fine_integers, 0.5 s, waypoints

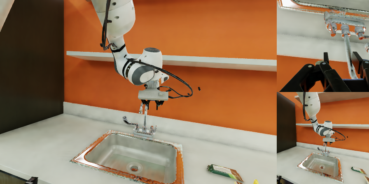R 665 -233 328, 53 1 -85, -13 99 -7, 45. Camera -88 -352 521, 95 27 -14, 28 -96 7
66503,-23349,32784,-1966,25812,-399,4541

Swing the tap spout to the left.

64995,-16408,37859,1573,25655,-707,4490
